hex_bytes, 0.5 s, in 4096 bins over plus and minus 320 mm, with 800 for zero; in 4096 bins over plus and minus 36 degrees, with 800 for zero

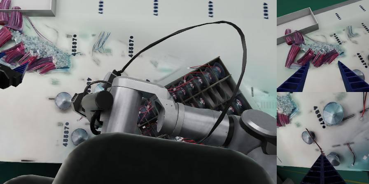R -153 809 103, -42 90 15, 79 44 -43, 3. L -341 748 243, 28 71 65, 92 0 -39, 71. Camera 895, 0 98 20, 100 0 0

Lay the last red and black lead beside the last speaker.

80784D9968037E37D3FFF8008008008008008004E5
